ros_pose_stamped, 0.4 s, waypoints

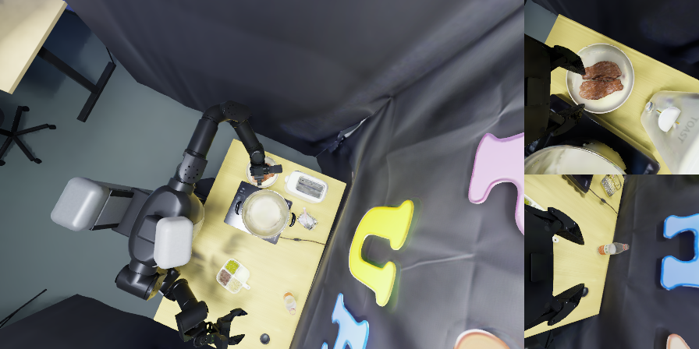R 483 -354 235, 78 18 -60, 24 -97 3, 92. L 241 382 71, -1 0 -100, 47 -88 0, 72. Camera 337 202 1446, -6 14 -99, 93 38 0
right_pose: {position: {x: 0.4834, y: -0.3542, z: 0.2353}, orientation: {x: -0.887, y: -0.116, z: -0.445, w: 0.042}}
right_gripper: {position: 0.0924}
left_pose: {position: {x: 0.2407, y: 0.3816, z: 0.0708}, orientation: {x: 0.970, y: 0.241, z: -0.005, w: 0.001}}
left_gripper: {position: 0.0724}

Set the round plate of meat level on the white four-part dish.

left_pose: {position: {x: 0.2270, y: 0.4200, z: 0.1109}, orientation: {x: 0.968, y: 0.246, z: 0.010, w: 0.054}}
left_gripper: {position: 0.0577}
